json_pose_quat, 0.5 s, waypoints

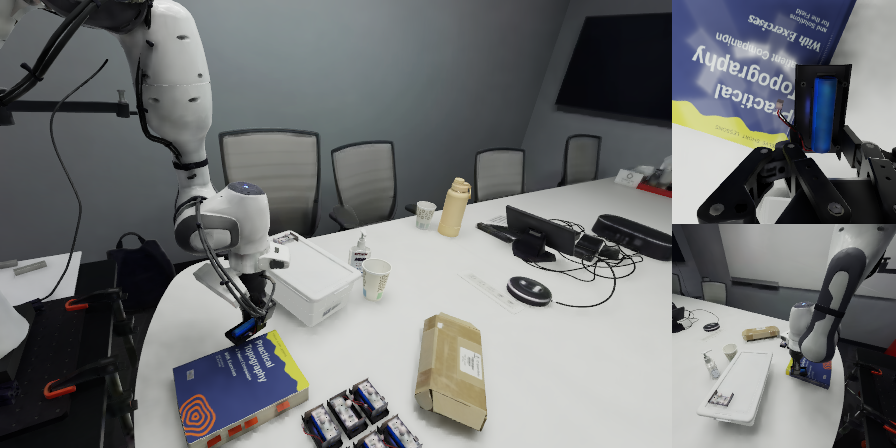R 455 -13 86, 0 -1 -100, -39 92 -1, 43. Camera 293 -611 664, 47 76 -45, 87 -49 8
{"arm": {"position": [0.455, -0.013, 0.086], "rotation": [0.001, -0.201, 0.980, -0.006], "gripper": 0.043}}

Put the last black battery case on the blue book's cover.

{"arm": {"position": [0.458, -0.069, 0.088], "rotation": [-0.002, -0.279, 0.960, 0.002], "gripper": 0.002}}
